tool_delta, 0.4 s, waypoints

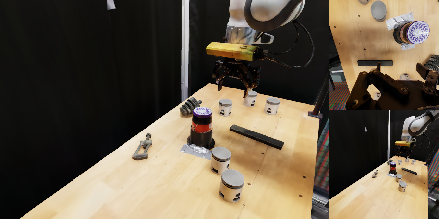R 225 285 617, 0 100 0, -75 0 66, 88. Camera 475, -1 48 88, 100 3 0

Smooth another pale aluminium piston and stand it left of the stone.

R349580573500500499499
